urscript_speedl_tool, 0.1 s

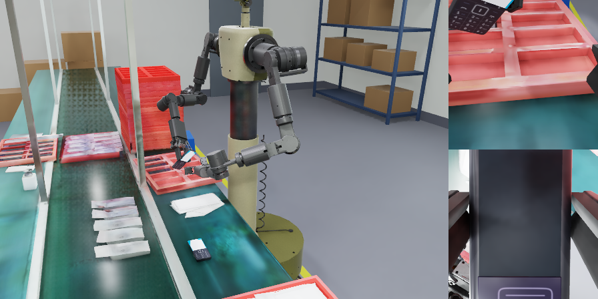R -194 700 1782, 22 73 -65, 55 45 70, 54. L -120 702 1680, -33 29 90, 94 0 34, 76. Base. Camera 849, 0 34 94, 100 0 0

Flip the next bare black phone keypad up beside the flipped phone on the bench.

speedl(in_tool([-0.113, -0.003, 0.060, 0.51, -0.85, 1.37]), a=5) # right
rq_move(113) # right
speedl(in_tool([0.000, 0.000, 0.000, 0.00, 0.00, 0.00]), a=5) # left
rq_move(1) # left
set_base([0.000, 0.000, 0.00])
